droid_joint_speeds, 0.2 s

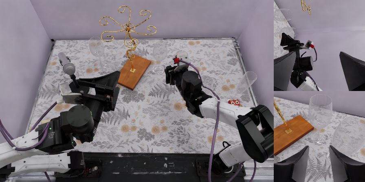R joints 31 84 39 38 14 1, 400 -110 186, 95 29 -12, 30 -95 4, 41. L joints -76 44 57 -17 -64 -88, 187 109 399, 98 -21 -3, 0 -11 99, 90. Camera -169 26 934, 52 2 -86, 0 -100 -3

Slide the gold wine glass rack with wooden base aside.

[0.10, 0.70, 0.10, 0.70, -0.09, -0.04, 0.55, -0.26, 0.10, 0.01, 0.21, -0.20, -0.14, 0.00]
